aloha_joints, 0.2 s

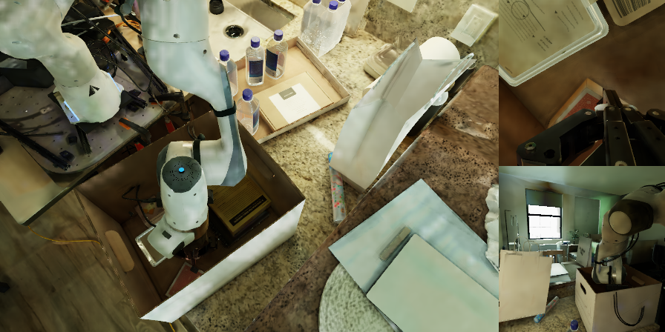R joints 37 47 -37 -126 54 166 -1, 537 -121 46, 12 -23 -97, 65 75 -10, 0. Camera 756 -140 883, -31 33 -89, 74 68 -1
[0.638, 0.818, -0.638, -2.203, 0.946, 2.895, -0.017, 0.00]

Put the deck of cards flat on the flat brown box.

[0.708, 0.830, -0.689, -2.231, 0.973, 2.925, 0.172, 0.00]
